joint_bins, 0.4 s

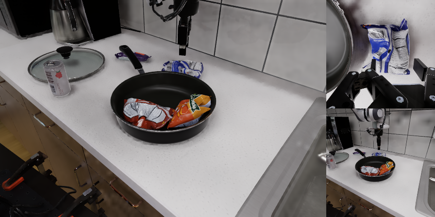R joints -5 35 0 -88 0 122 59, 699 -68 103, -1 0 -100, 92 39 -1, 68. Camera 37 -425 423, 67 44 -60, 55 -83 0

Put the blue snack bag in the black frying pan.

128 131 128 126 128 134 128 245
